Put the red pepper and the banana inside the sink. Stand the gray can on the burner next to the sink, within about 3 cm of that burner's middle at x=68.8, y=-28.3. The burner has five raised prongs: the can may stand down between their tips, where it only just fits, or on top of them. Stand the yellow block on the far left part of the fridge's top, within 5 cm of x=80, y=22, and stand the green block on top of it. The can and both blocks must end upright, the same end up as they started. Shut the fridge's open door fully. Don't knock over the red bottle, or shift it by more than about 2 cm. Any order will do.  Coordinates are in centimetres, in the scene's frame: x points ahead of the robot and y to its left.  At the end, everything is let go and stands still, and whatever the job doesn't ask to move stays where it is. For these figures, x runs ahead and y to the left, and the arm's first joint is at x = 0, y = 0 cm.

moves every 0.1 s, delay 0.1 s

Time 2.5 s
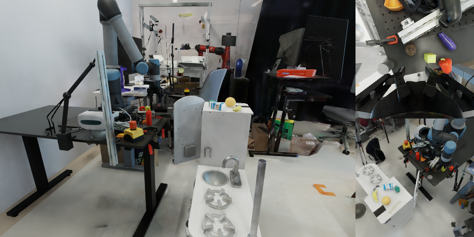C518 R458583605500600500411500546058

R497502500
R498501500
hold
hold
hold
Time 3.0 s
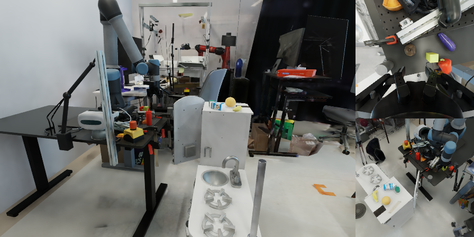C518 R457583605499600500411500546058

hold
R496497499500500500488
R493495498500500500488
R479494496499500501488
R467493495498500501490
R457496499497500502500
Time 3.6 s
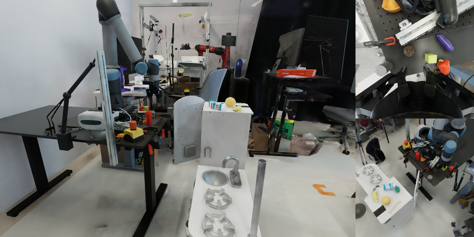C518 R454582605499600500411499546046

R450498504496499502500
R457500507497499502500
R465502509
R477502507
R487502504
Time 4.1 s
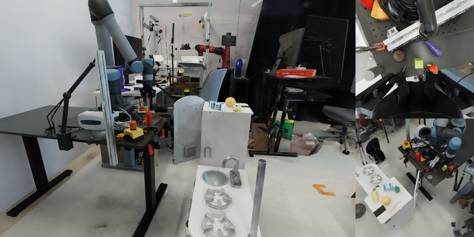C518 R442582607497600497411498545046

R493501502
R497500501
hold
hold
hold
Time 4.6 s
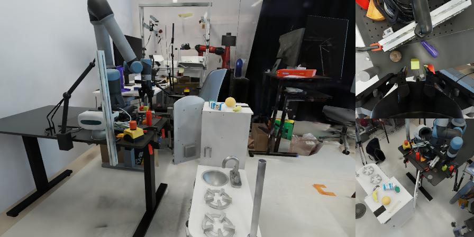C518 R440582607496600497411498545046

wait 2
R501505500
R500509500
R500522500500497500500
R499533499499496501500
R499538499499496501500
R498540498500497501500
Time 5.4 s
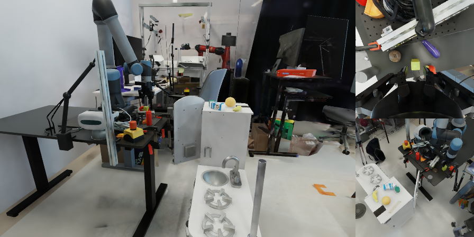C518 R440588607497600496410499543046

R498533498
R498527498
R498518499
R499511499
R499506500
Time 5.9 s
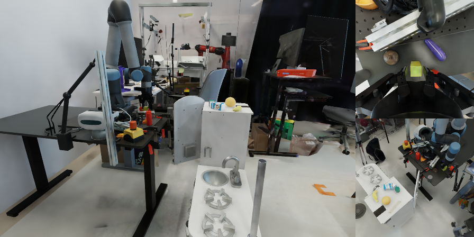C518 R440596607497600496409499542046

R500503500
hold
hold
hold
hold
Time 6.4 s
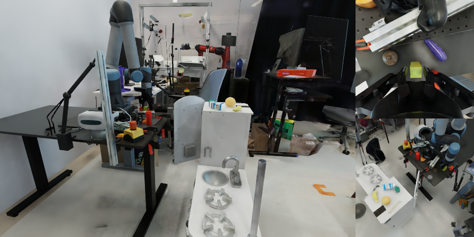C518 R439597607496600496409498542046

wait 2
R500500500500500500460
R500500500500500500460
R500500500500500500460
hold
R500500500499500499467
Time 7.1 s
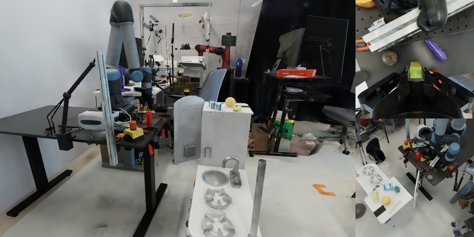C518 R440597607496600496409498542028

R500498500499500500472
R500498500500500499472
R500498500500500500472
hold
hold
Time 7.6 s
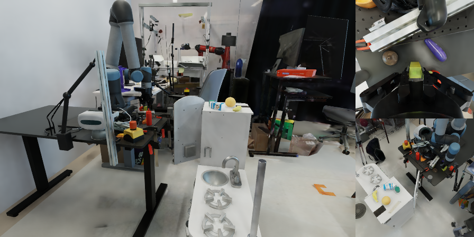C518 R440596607496600496409498542028

hold
hold
R500493500
R500487500
R503470499
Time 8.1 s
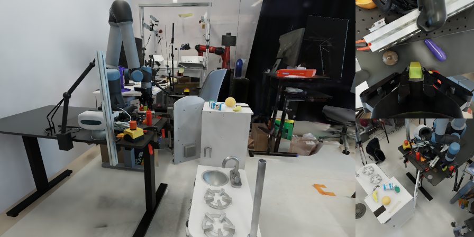C518 R439596607496600496409498542028

R507454498
R523437493
R538424488500499499490
R558422483
R572422479500498499490
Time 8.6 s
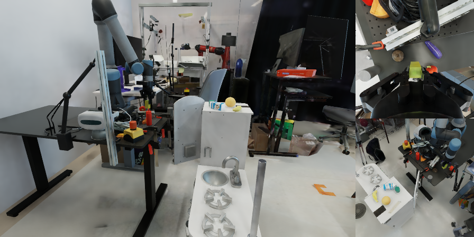C518 R446580605496600496409498542028

R585429477
R593436475499497500490
R600444475
R605451475499497500490
R608458475500497500490
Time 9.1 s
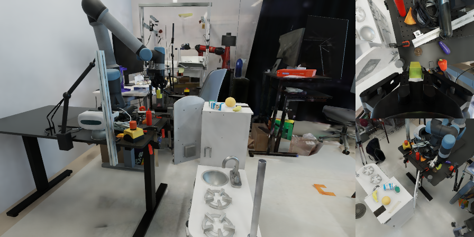C518 R469561599497600496408499540028

R611464476500497500490
R613469477500497500490
R614473478500497500490
R615478479499497499490
R616482480499497499490
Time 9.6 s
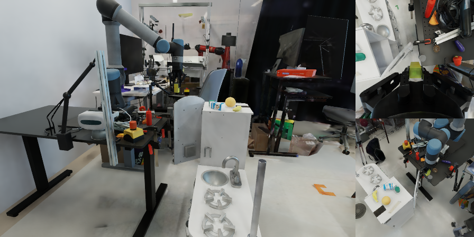C518 R505549590497600496407499537028

R617486481499497499490
R617489481499497500490
R618493482500497500490
R618496483500497500490
R618501484500497500490
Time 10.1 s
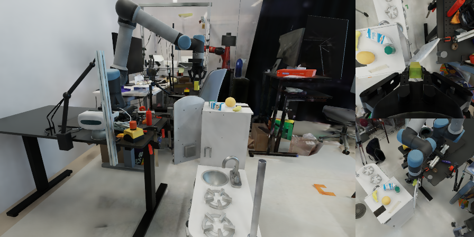C518 R540545584498600495406500534028

R618505484500497500490
R618510485500497500490
R617514485500497500490
R615522486
R613529486500497500490
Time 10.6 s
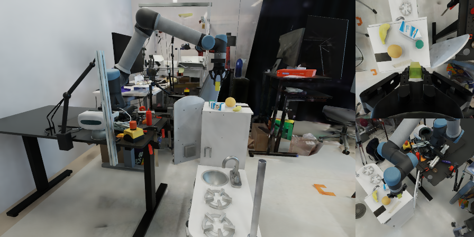C518 R572546579498600495405500531028

R599537488
R585544489
R560543492
R540540494
R522530496
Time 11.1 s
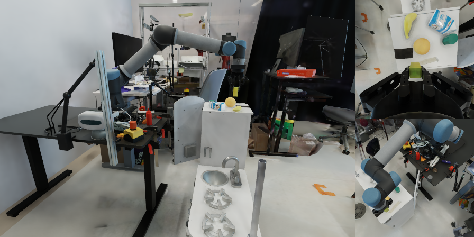C518 R600555574499600495404500529028

R512521498
R506513499
R503509499
R502506500
R501505500
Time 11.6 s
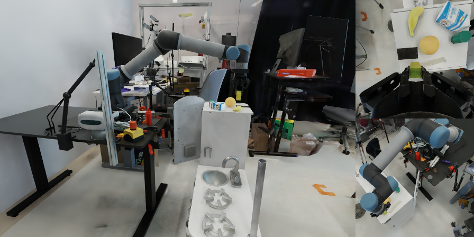C518 R604560573499600496404500529028

R501504500
R500503500
hold
hold
hold
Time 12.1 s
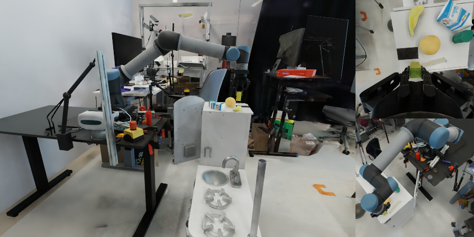C518 R604562573499600496404500529028

hold
R499505500
R499510500
R499516500
R499521500
R499520500
R499518500
R500512500
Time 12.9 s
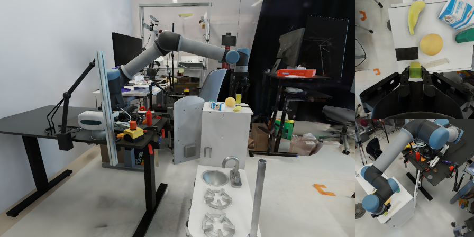C518 R604566573499600495404500529028

R500508500
R500505500
R499503500
R499502500
hold
